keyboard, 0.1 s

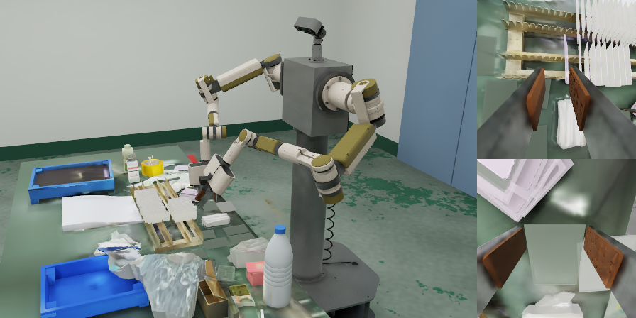R -133 858 1838, 2 100 -1, 96 -2 29, 62. L -142 743 1585, -55 84 0, -34 -22 91, 24. Camera 880, 0 34 94, 100 0 0

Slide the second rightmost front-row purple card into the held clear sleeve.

R> a3 r13 s2 k1 e3 l2 x11 L> a7 f1 w21
